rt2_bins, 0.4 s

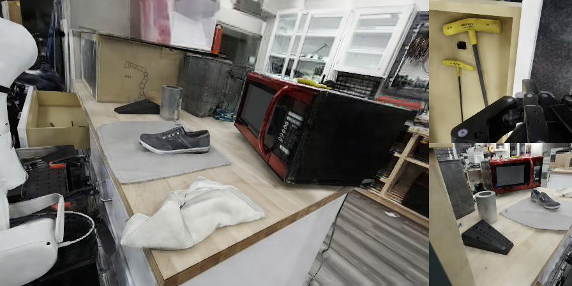R 33 440 -2, 28 15 -95, -96 -3 -29, 0. Camera 134 -662 310, 61 70 -37, 78 -60 18

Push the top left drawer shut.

0 122 138 65 132 96 117 255
